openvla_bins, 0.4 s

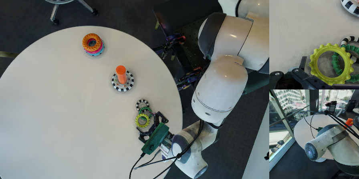R 40 138 1037, -58 -46 68, 59 -81 -5, 88. Camera 1066, 0 -20 -98

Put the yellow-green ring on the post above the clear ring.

128 128 128 128 128 128 255
